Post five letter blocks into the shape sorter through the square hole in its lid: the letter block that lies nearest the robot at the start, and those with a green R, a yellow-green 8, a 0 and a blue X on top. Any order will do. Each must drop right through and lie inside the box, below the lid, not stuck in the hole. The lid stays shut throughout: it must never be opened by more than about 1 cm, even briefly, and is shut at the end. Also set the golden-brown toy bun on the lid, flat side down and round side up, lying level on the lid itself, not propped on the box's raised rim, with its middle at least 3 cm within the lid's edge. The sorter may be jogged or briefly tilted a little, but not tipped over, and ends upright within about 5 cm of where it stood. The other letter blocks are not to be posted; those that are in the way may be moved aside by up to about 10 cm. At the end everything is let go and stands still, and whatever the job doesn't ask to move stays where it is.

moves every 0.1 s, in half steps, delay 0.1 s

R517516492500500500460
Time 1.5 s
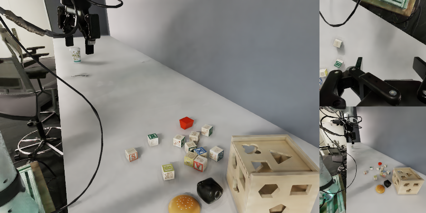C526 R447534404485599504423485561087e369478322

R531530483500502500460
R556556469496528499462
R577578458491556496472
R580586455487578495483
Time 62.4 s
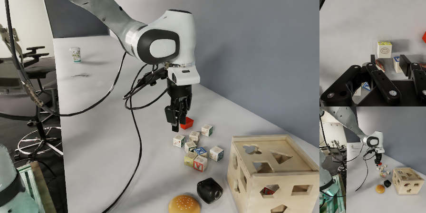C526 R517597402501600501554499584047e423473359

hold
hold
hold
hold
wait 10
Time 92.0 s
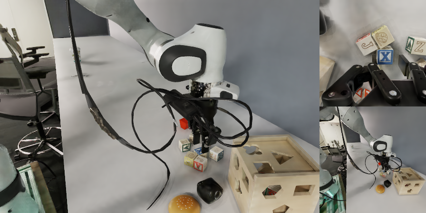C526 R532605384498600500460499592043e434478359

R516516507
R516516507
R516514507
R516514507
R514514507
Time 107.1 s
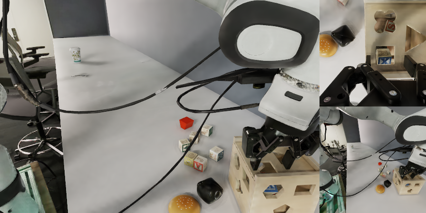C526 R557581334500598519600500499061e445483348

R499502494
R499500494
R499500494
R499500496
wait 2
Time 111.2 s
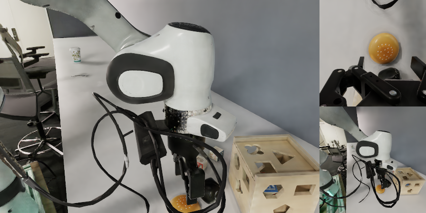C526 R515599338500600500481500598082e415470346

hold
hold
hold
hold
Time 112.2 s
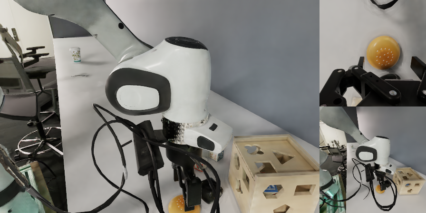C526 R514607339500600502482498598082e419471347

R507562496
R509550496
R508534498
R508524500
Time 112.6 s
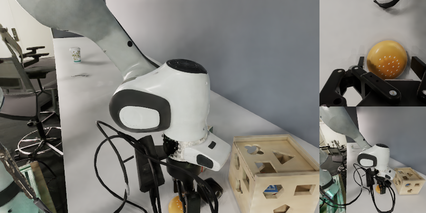C526 R513615338500600501482499598082e425473348

R508516500
R508512500
R508512500
R508512500
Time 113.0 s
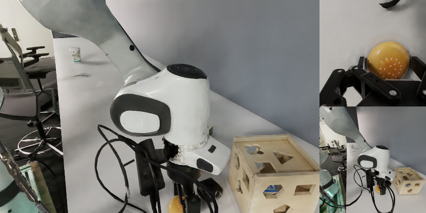C526 R514617338500600501482499598082e427474349

R506510501
R506510501
R506510501
R506508501
R507508503
R507506503
R507506503
R504506501
R504506501498498500460
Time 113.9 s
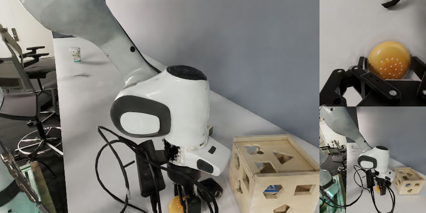C526 R514617338500600501482499598082e427474349

R504506501498498500460
R502508502498500502460
R496512501498500502460
R496512501498500502460
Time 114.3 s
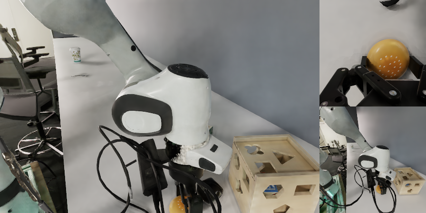C526 R515617338501600501481499598075e428474349

R496512501498500502460
R496512501
R496512501
R496512501
R496512501
R496512501
R496510501
R496510501
R496510501
R496486501
R496462501
R496414499498498502490
R496366499498496502490
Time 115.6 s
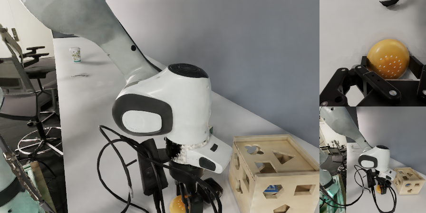C526 R515616338501600501480499598074e426473349

R512324499500486502490
R527298500500478500490
R560308501500470500490
R586330501498462500490
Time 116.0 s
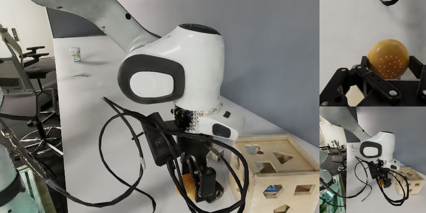C526 R521597340501600501472499596074e419471347

R617372502497460503490
R640406503497458505490
R657446505497464507490
R667472505497468507490
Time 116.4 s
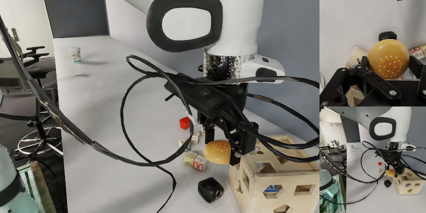C526 R534578342503600502455500589074e420471348

R652502502495480507490
R633518501495490507490
R587526495497496507490
R549526489
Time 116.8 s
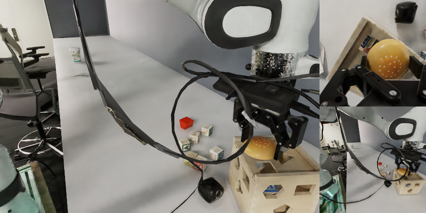C526 R557579345502600501444500583074e440480353

R519508483
R502488483
R493490485
R491492486
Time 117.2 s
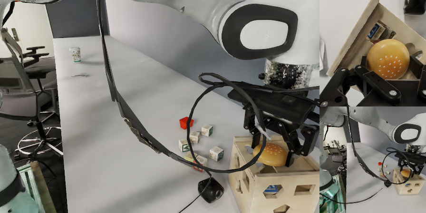C526 R564584345501600500443501582075e448486354

R491494486
R491496486
R491496486
R491498486
R491500486
R491500486
R491502486
R491502486
R491502486
R491502486
R491502486
R491502486
R491502486
R491502486
R491502486
R491502486
R491502486501502504514
R491502486501502504513
R491502486501502504513
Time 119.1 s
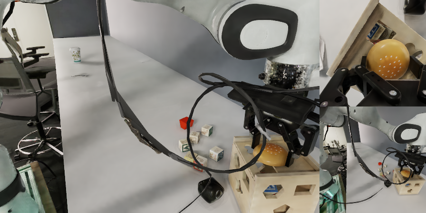C526 R564584345501600500443500582075e448486354

R493498485500502502506
R492492492
R492492492
R492492492
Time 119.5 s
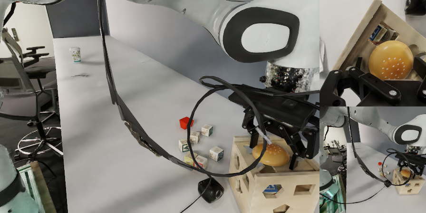C526 R564586344501600500443500582088e448486354

R492492492
R492492492
R492492492
R492492492
R490492492
R492492492
R492468492
R492444492
R490404494
R493366495
R491360496
R488368492
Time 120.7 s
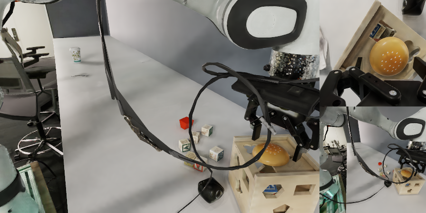C526 R564580344500600501443499582088e448486354

R485406489
R485440487
R485464487
R485472487
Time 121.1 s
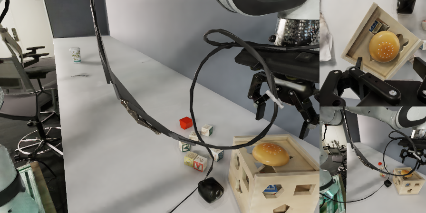C526 R565567345501600502443498582088e445484353

R487474489
R490478492
R493484495
R496494499
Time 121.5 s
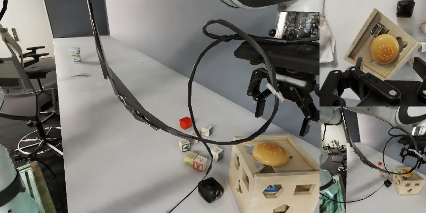C526 R563564343500600501443499582088e444483353

hold
R498506502
R498506502
R498506502
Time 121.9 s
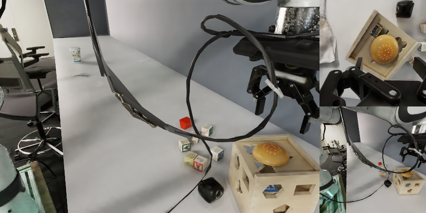C526 R563563343500600501444500583088e444483352

R498506502
R500506500
R500504500
hold
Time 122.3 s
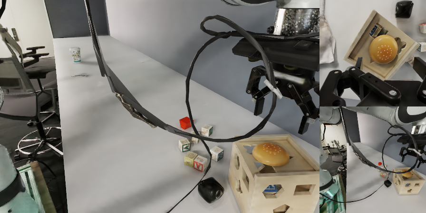C526 R563563344500600500443499582088e444483353

hold
hold
hold
hold
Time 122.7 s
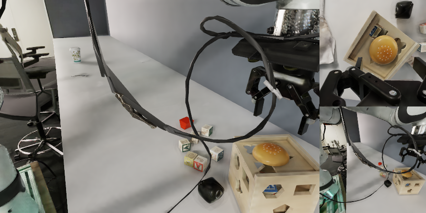C526 R562563343499600500444499583088e444483353

hold
hold
hold
hold
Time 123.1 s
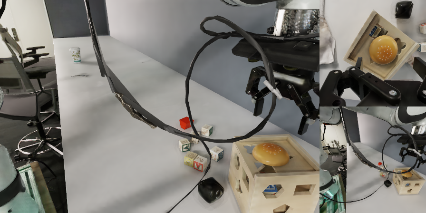C526 R562563343499600500444499583088e444483353

hold
hold
hold
hold
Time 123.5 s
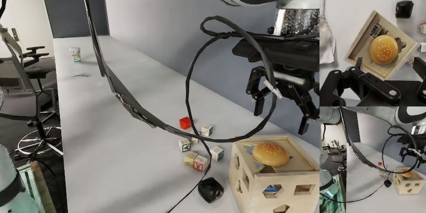C526 R563563343500600500444499583088e444483353

done
